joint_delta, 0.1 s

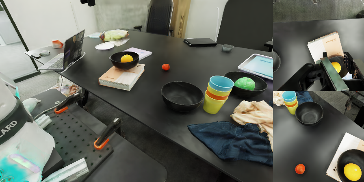R joints 7 -43 8 -156 14 119 7, 331 121 393, 8 14 -99, -1 99 14, 35. Camera 57 -314 405, 60 54 -59, 65 -76 -2

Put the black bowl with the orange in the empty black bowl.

R497601543549499546537499
